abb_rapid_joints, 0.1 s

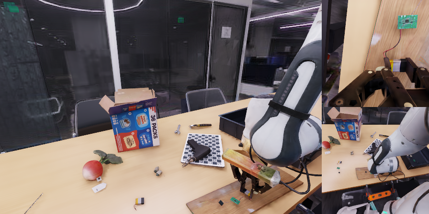R joints 23 4 -17 -167 10 172 76, 331 18 41, 0 2 -100, 99 15 0, 30. Camera 106 480 506, 83 -46 -32, -49 -87 -2
MoveAbsJ [22.9,4.5,-17.4,-167.2,10.0,171.8,75.7], vmax, fine, tool0;
g_MoveTo 29.7;

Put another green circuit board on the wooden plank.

MoveAbsJ [20.2,8.3,-13.6,-165.0,15.5,173.3,71.1], vmax, fine, tool0;
g_MoveTo 0.2;
